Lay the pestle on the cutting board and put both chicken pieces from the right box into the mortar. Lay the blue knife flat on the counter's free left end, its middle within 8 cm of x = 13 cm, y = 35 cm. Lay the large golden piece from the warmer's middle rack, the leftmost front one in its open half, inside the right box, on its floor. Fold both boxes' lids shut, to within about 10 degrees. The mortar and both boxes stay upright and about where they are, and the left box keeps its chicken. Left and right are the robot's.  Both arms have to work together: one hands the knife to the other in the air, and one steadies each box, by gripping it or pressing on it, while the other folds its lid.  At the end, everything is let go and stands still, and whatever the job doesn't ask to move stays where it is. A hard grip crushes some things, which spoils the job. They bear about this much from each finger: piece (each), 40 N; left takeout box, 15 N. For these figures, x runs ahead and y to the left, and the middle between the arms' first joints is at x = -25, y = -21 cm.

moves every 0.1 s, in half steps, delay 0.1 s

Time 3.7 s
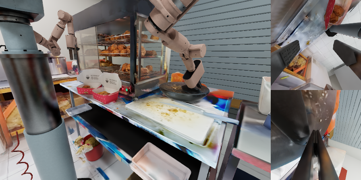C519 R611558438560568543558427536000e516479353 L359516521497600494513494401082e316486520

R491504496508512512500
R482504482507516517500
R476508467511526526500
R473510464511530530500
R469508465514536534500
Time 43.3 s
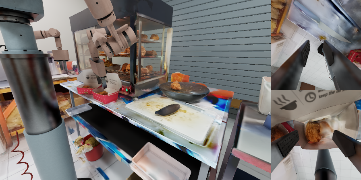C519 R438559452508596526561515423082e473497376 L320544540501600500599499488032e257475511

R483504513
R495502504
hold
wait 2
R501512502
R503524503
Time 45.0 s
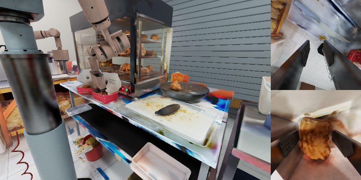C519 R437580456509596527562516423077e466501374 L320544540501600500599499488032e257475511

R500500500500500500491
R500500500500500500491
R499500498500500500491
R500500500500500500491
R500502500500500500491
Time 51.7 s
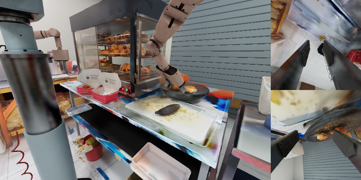C519 R563554415560568543457482589082e527469317 L320544540501600500599499488032e257475511

R383520433501486475500
R370518451504484478500
R366520465504484478500
R360514492505482480500
R359508509506480484500e453570540
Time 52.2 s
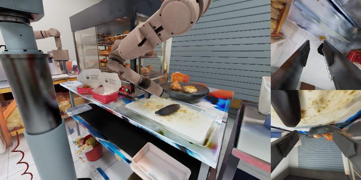C519 R532558401568551552444491582082e518485311 L320544540501600500599499488032e257475511

R359496531508478485500e452562557
R368486548508478485500
R374480561507478488500
R376472570507480488500
R387464578508480492500e455530583
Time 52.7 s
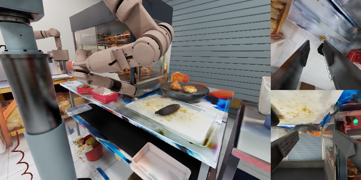C519 R498554412563538568428495569082e505500323 L320544540501600500599499488032e257475511

R392460582507478494500e463514589
R401448590506478492500
R405444591507480494500
R412438593505480496500
R416436594504480499500e481474595
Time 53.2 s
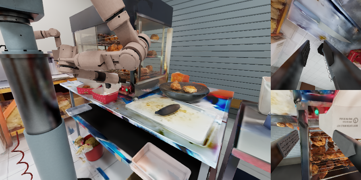C519 R472543433551530580416498554082e495504343 L320544540501600500599499488032e257475511

R423430595504480501500e488460599
R426424598504478501500
R434422598503480503500
R438420596501480504500
R444414597498480509500e507420583
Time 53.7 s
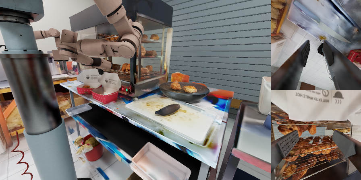C519 R454525458535529589407497538082e492495365 L320544540501600500599499488032e257475511

R450410597497480511500e513406582
R457406597497480513500
R463404598498482515500
R470412585498484515500
R475422574497486513500e516416535
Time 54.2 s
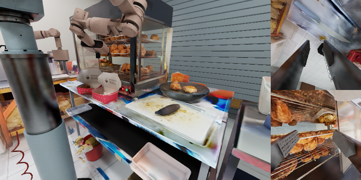C519 R441503482515535592403487521082e495475381 L320544540501600500599499488032e257475511

R484448548496490509500e511432526
R494464531499494504500
R497486513
R499498504
hold
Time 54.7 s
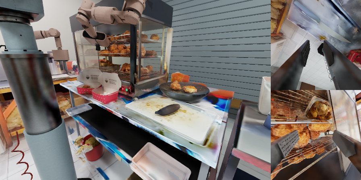C519 R438493492506538592403481514082e496464385 L320544540501600500599499488032e257475511

hold
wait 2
R502500514502498499500
R502502529505496496500
R503504555509492493500
R503506578512488492500
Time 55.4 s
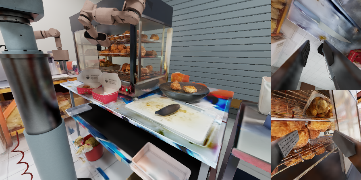C519 R438493497505535594402482511082e496464385 L320544540501600500599499488032e257475511

R507510575509490495500
R510514564
R508512552
R505508540499502502500
R505506526494512516500
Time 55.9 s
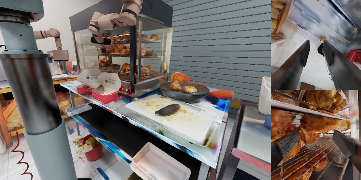C519 R440496513501530595401485506082e492464388 L320544540501600500599499488032e257475511

R504504513493520527500
R501506510491524534500
R501510510489526536500
R500506508491520527500
R497504505495512518500
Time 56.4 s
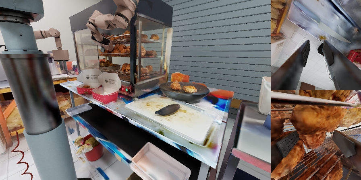C519 R442497518510538592411462525082e485466391 L320544540501600500599499488032e257475511

R493500498499500511500
R489500491500488506500
R484498480501478510500
R480494472500470515500
R492500486499474498500
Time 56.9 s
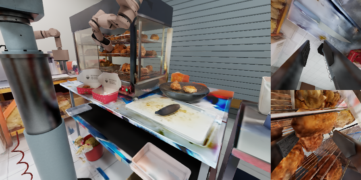C519 R438497515497541591414453519082e488466390 L320544540501600500599499488032e257475511

R502506499502482485500
R498512507503482472500
R497514513502480464500
R497508511503484472500
R498504507501490483500
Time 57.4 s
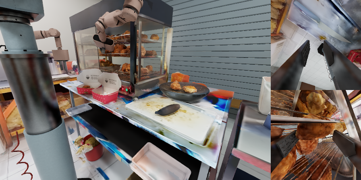C519 R437500515488541590404471500082e494460388 L320544540501600500599499488032e257475511

R501502502499498490495
R502500499499502496495e494508502
R502502499499502498492e494512500
R502504499498504499492
R502502499497504497492
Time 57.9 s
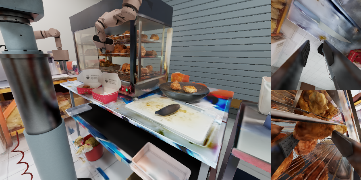C519 R437500516489542590403478499075e493458389 L320544540501600500599499488032e257475511

R499500498497502497492
R501500498498502499492
R502500499499504498492
R509500493499508498492
R515496485500512500492
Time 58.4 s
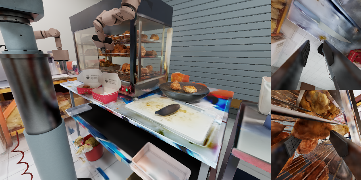C519 R437500516493544590402480502065e492458390 L320544540501600500599499488032e257475511

R518496482501516502492
R518496484501516502492
R510500491500508500492
R501500498499502498492
R502500499500502500492
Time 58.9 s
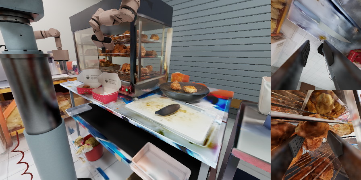C519 R441500513502544590403479512053e491460390 L320544540501600500599499488032e257475511

R500500500500500500492e498510499
R502500499500500500492
R502500499499502502492
R500500500500502500495
R500500500500500500506
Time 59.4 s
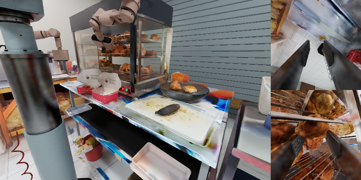C519 R441499513502544590403479512049e491461390 L320544540501600500599499488032e257475511

hold
hold
hold
hold
R500500500500500500534
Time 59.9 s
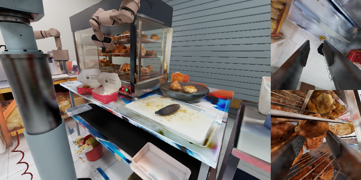C519 R441499513502544590403479512049e491461390 L320544540501600500599499488032e257475511

R500500500500500500534
R500500500500500500513
hold
hold
hold
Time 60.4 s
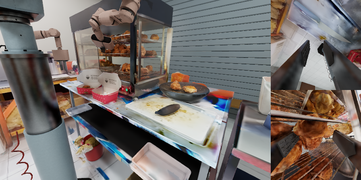C519 R440499513501544590403479512082e490461390 L320544540501600500599499488032e257475511

R500502508501502496500
R499504517504506493500
R494508524505510488500
R492510529506510486500
R491508526505508488500
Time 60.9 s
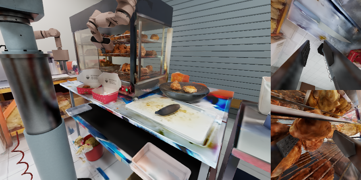C519 R441500517509541591403485517082e485463393 L320544540501600500599499488032e257475511

R491508521504506491500
R493504510500502494495e476512505
R492502502495496495495e494506500
R496502499493496498491
R498500501495496497491
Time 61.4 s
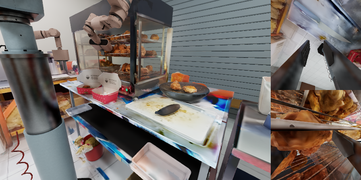C519 R439502520514541590402493519077e478465395 L320544540501600500599499488032e257475511

R498500501495494497491
R498500501493494498491
R500500500496498499491
R500498500500500500491
R500500500500500500491
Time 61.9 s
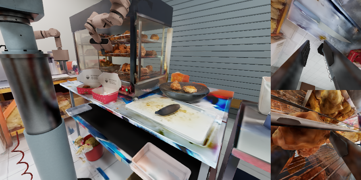C519 R439503520512545589401495516064e479462396 L320544540501600500599499488032e257475511

R500500500500500500491
R500500500500500500491
R500500500500500500495
R501488502506502500495
R501478502511504503495
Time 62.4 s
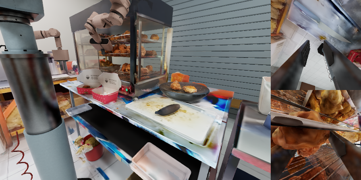C519 R440502520513544589401495516060e479463396 L320544540501600500599499488032e257475511

R499466498516508506506
R501456496521510509500
R497460482520506505500
R498468469517504501500
R501484446509500495500e526530476
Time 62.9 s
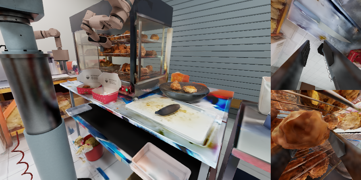C519 R439492518516530594403486521059e480467394 L320544540501600500599499488032e257475511

R502498425503496489500e541522470
R503502414499494488500
R503500414497494488500
R500498402490502494500
R495498393484508500500
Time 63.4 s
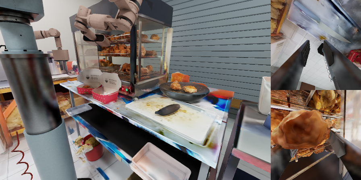C519 R440491497516528594402494519059e489470387 L320544540501600500599499488032e257475511

R488514412480502502500
R487530431480494502500
R488560456475484501500
R489584476473474501500e552472477
R491604467473468506500e569472458
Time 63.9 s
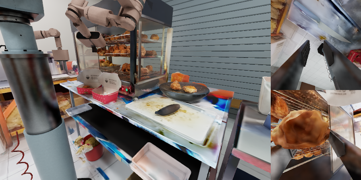C519 R435501478509547588401497512059e494469384 L320544540501600500599499488032e257475511

R497616451474464505500
R504614432479464506500
R513610420483466505500
R523606419484470502500
R532606420485472498500e551466446
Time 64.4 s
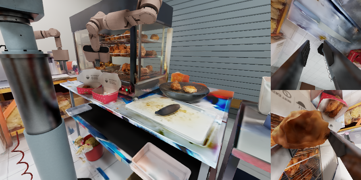C519 R434529462480563575402492480059e512465369 L320544540501600500599499488032e257475511

R531598441484478496500e531458479
R528588461482480497500
R515560479487488499500
R512536490492494500500
R505516496
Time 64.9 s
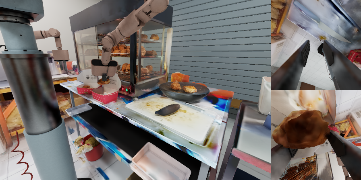C519 R440551450469573561407490465059e518458364 L320544540501600500599499488032e257475511

R499504498
hold
hold
R497516505
R496530509
R491564513501500502500
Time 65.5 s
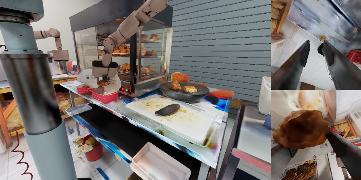C519 R440554451468573561407490464059e517459366 L320544540501600500599499488032e257475511

R486590518
R485590515
R486578510
R490554503
R496534499
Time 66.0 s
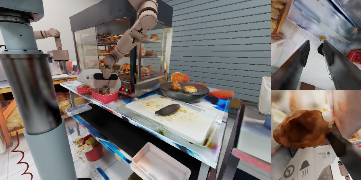C519 R438573455468573561407489464059e510471368 L320544540501600500599499488032e257475511

R498516501500502500524
R500506500502500499524
R499502498501500502508
hold
hold
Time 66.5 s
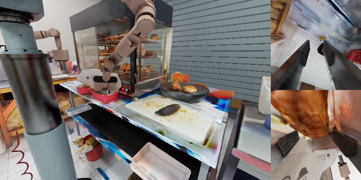C519 R437576455467572561408489463082e508474368 L320544540501600500599499488032e258475511

hold
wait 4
R503488495 L510496493498498501500
R507476488 L520490484499498502500
R512452478 L547478468495500505500
R519430470 L570468453493500506500
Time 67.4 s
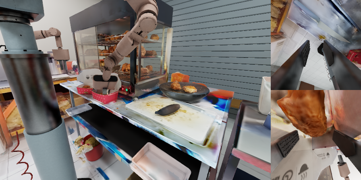C519 R438573453467572561408489463082e511472366 L322542538499600499599501490032e262476513

R520414476 L595462440493502504500
R517404481500504500500 L609460430490502503500
R512424482493514504500 L618462425491504498500e636538520
R509448487487522506500e510468499 L620470425493504496500e633536506
R506464486480534512500 L621476422493502491492
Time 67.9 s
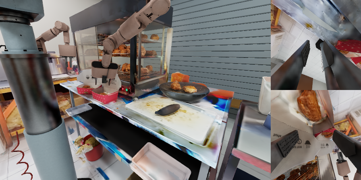C519 R441553447470574560405485471082e519461362 L347533521495600492599504491032e290483520

R502472485477544515500 L620478425495502489492
R495482483478550519500 L621480428496502487492
R486486481479552522500 L624482430496500485494
R484494480481552522495 L623484434498498484492e600518470
R482498482483554521495e471532523 L626484438501498481493e599518462
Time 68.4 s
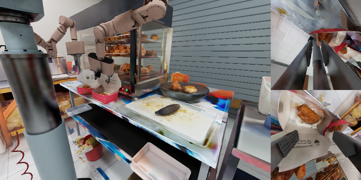C519 R442548442483582555407468520081e516465363 L378528502506599487599493492019e317487518

R476502482484556523491e467534524 L628486439503498481492
R477504484486554523491 L629486441503498481494
R477506484488554522491 L628488445504498478500
R477510484488556522491 L631492449506496476500
R477512484489556522491 L633500454509496474491e563516445
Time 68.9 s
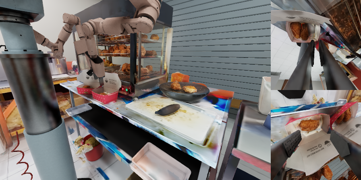C519 R438549438494587549441457568068e507476368 L411525488525596491597474496009e338490509

R477512484491558521491e459536516 L632508459512498476491e556520441
R479512485491558521491e458532514 L614516462511498478500
R480512487493556521491 L598520466511500478500
R482516488495556520491 L564514478508500485500
R485518490497558519491 L539510485504500491500
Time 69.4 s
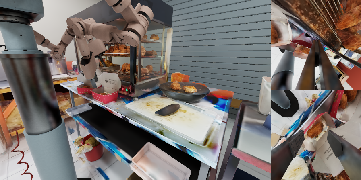C519 R433551434502590544495456590053e495487370 L441527479545589500589455494000e349493498

R487520491499560519491e454538498 L519504493
R488522493503560518491e458534497 L504502499
R493522496506550513491
R493522498505542511491
R496514499504528507491
